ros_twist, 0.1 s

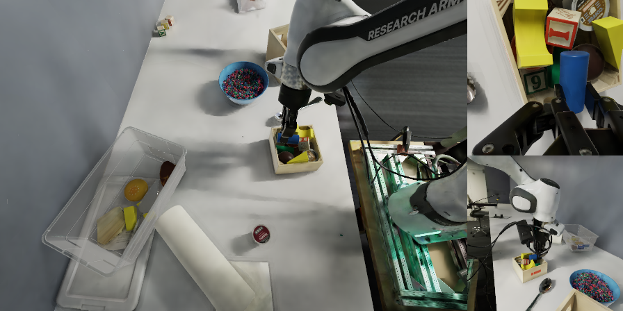R 162 412 89, -30 3 -96, -95 7 30, 27. Camera -180 526 627, 45 5 -89, 6 -100 -2

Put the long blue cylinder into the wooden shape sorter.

twist: {linear: {x: 0.185, y: -0.022, z: 0.113}, angular: {x: -0.03, y: -0.18, z: -0.16}}
gripper: {position: 0.000}
